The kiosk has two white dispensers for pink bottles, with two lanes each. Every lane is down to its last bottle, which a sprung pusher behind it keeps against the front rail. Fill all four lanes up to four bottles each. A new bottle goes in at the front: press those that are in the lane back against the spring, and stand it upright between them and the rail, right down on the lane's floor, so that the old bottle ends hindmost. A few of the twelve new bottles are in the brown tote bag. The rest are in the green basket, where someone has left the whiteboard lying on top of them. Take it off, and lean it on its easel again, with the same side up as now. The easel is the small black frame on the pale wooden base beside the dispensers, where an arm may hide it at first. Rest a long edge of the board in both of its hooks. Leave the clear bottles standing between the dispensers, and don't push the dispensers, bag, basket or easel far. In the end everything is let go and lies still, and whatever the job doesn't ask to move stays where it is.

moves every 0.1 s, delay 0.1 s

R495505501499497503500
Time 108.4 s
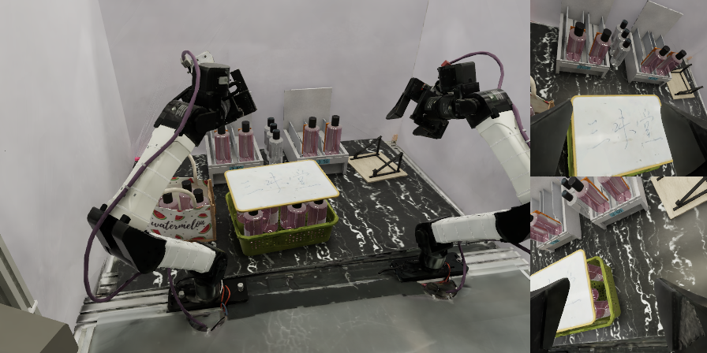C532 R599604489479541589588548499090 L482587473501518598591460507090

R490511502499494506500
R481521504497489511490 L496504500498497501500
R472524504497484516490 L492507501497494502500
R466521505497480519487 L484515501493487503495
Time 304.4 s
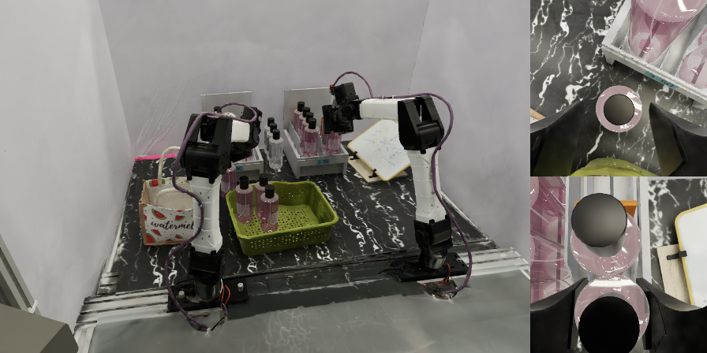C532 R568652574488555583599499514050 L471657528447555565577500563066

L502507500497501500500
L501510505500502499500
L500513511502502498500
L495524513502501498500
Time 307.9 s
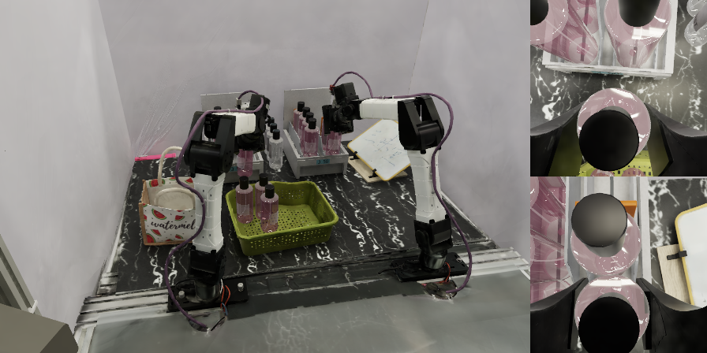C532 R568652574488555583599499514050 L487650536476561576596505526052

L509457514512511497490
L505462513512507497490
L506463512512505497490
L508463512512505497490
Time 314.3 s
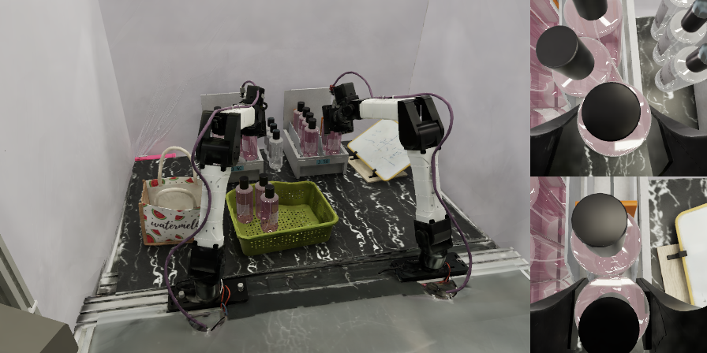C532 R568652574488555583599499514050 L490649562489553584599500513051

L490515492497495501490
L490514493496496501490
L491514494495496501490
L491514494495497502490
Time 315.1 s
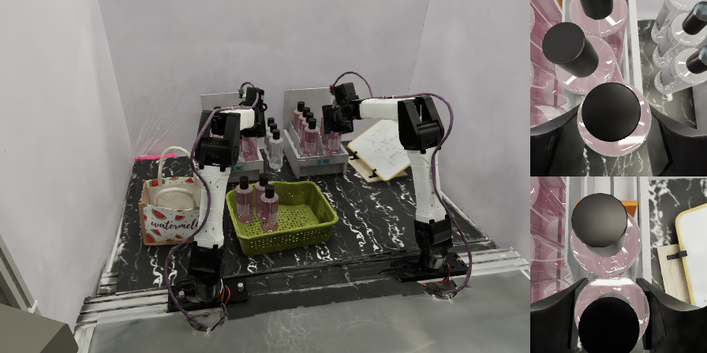C532 R568652574488555583599499514050 L490649561488551585599498516051

L492514495495498502490
L492513495495498502490
L492513495495498502490
L492513495495498503490
L492513495495498503490
L492513495495499503490
L492510495496498503490
L492507495497498503490
L493501495499498503490
L493494495501498504490
L493489496503498505490
L493483496504499505490
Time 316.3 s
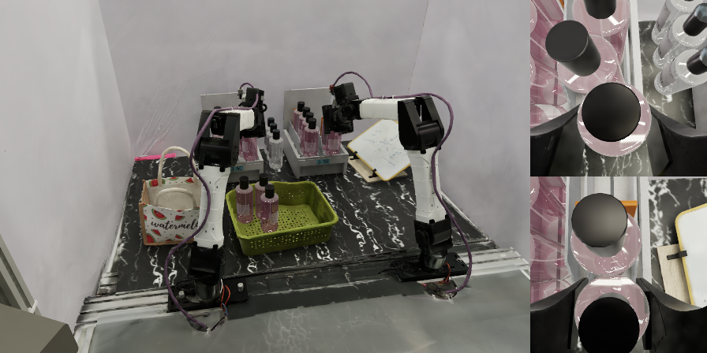C532 R568652574488555583599499514050 L489649561487550586598497517051

L490482496507498506490
L489481496509498506490
L489480498510499506490
L489480500510499506490
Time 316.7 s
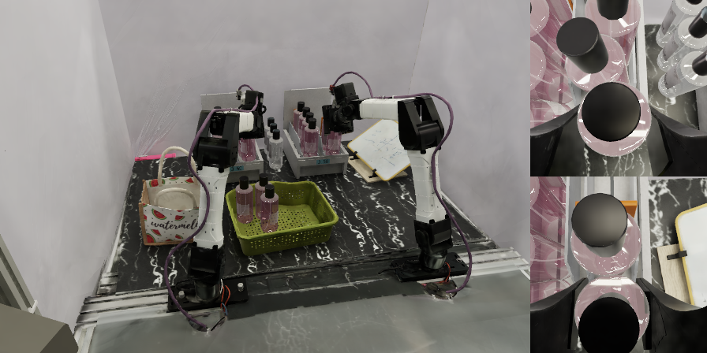C532 R568652574488555583599499514050 L488648560484546587598497519051

L491481505508499506490
L491482509507499506490
L491482509506499506490
L492482512506499507490
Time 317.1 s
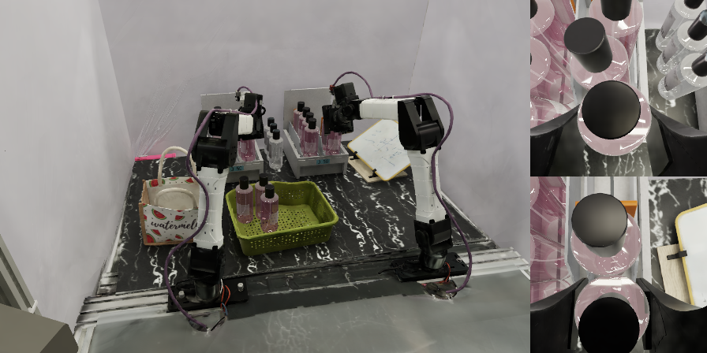C532 R568652574488555583599499514050 L487648559484544589598496519051

L492482515507499507490
L492482515507499507490
L492482517507499506490
L492482518507499506490
L492482518507499506490
L492482517507499506490
L492481516507499506490
L492482516507499506490
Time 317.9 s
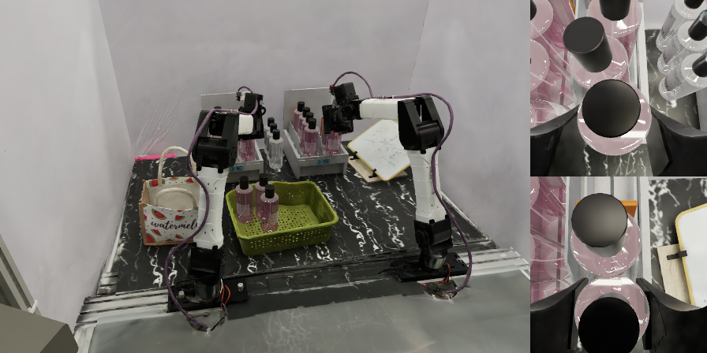C532 R568652574488555583599499514050 L487648560484544589598497519052

L492482515507499505490
L492481513507498504490
L493481511507498503490
L493480509507498501490
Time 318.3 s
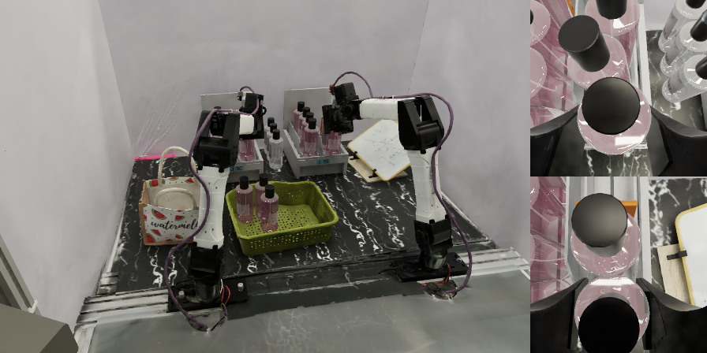C532 R568652574488555583599499514050 L487649561483543589598501518052

L494480508508498500490
L494480508508498500490
L494480508507498500490
L494480508508498500490
L494480508508498500490
L494480508507498500490
L494480508507498500490
L494480508507498500490
L500500500500500500490
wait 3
L499498500502500500490
L499497500504499500490
L498496499507499500490
L497494499510499500490
L496491502511499500490
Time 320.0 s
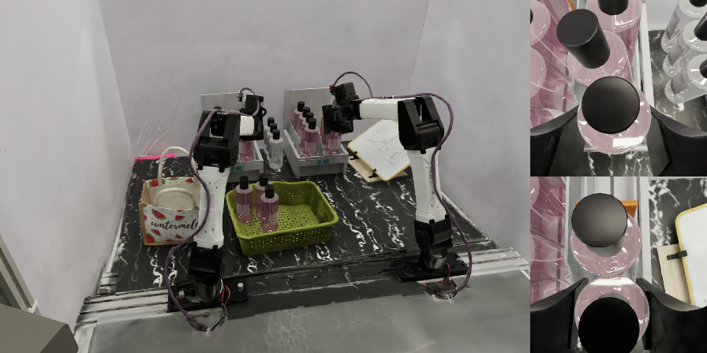C532 R568652574488555583599499514050 L486651561482542589598503519051

L499483506512500499490
L499484508510500499490
L498484510509500499490
L498488510509500499490
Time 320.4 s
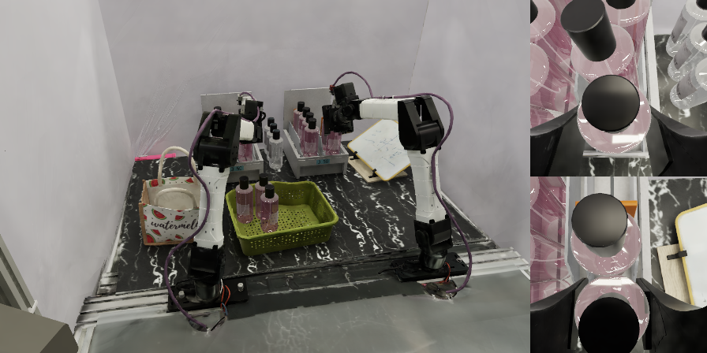C532 R568652574488555583599499514050 L485652562480538590598503521051

L498492511509500499490
L499496507508500498490
L500499503506501498490
L502499498504502498490
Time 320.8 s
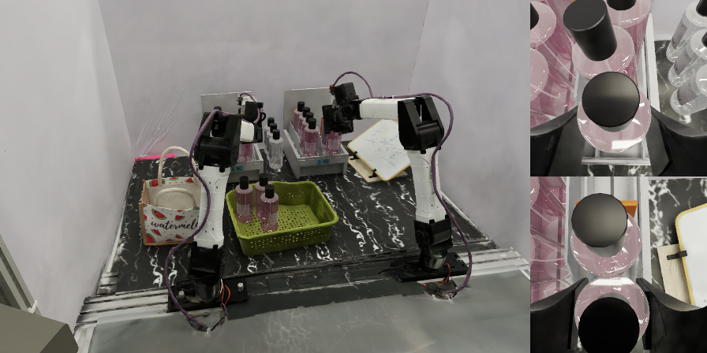C532 R568652574488555583599499514050 L485652563479535591598503521051

L503500495502502498490
L505500492501503498490
L505501489499503498490
L506501487498503498490
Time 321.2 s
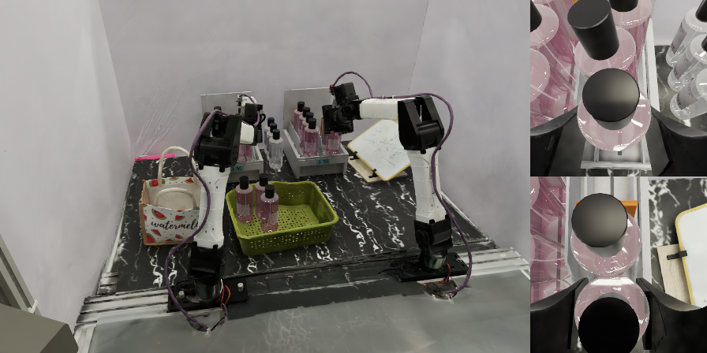C532 R568652574488555583599499514050 L485652564479532592598501522051

L507502484497504498490
L507502485497504498490
L507502485496503498490
L507502486495504499490
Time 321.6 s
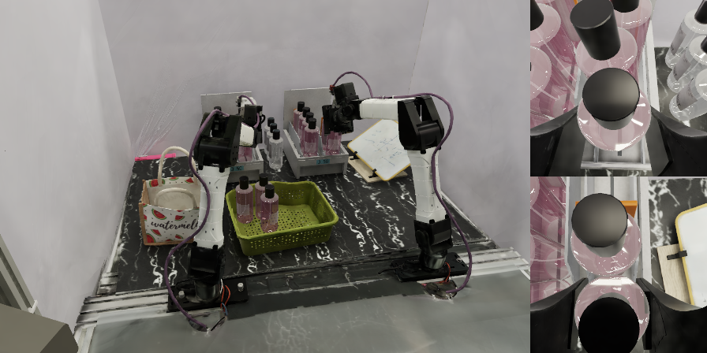C532 R568652574488555583599499514050 L485652563479530593598500522051

L507502486495504499490
L507502486495504499490
L507502486495504499490
L507502487495503499490
L507502490496503499490
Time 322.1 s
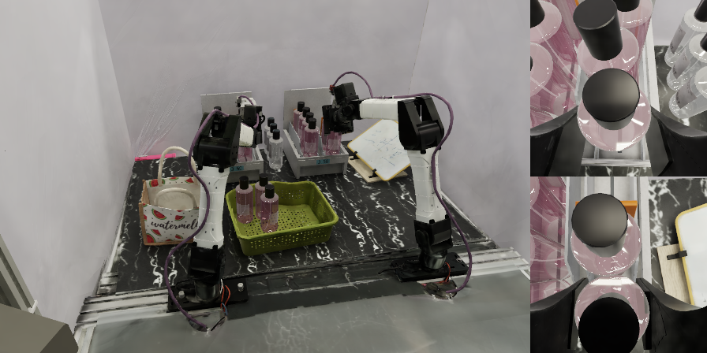C532 R568652574488555583599499514050 L485652562479531593598500522051

L506502493497502500490
L505501496
L504501498
L504501500
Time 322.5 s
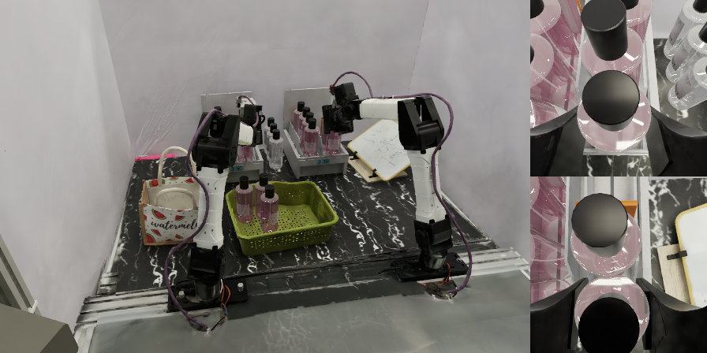C532 R568652574488555583599499514050 L485652560481534592598500521051

L503501501
L503501501
L503501501
L503501501
L503501501
L502501502
L501501502
L501501502
L502501502
L502500502
L501501502
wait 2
L501501502
R500501500 L501500502
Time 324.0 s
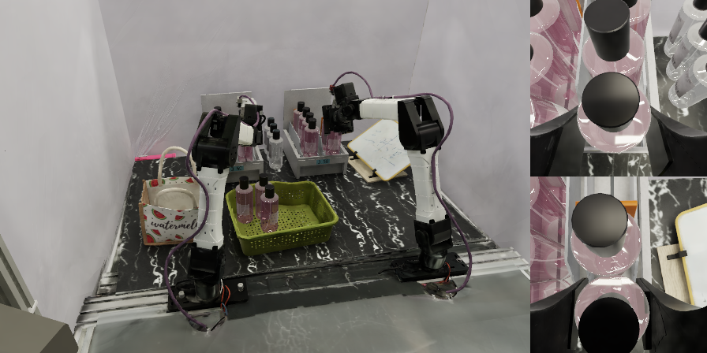C532 R568652574488555583599499514050 L486652559480534592598501520051

R500503500 L501500502
R500503500 L502500501
R501503501 L502500502
R499503500500500500521 L501500501
R498503500500500500521
R498503500500500500520
R500508497 L501500501
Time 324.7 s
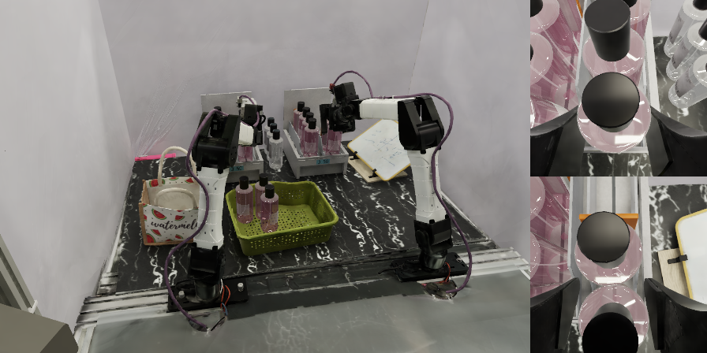C532 R567650575487552585599500515069 L486652559480534592598501520051

R503512495496500497500
R504513494495500497500
R506509485495500497500
R507504477495500497500
R509496465495500497500 L502500501500501499520
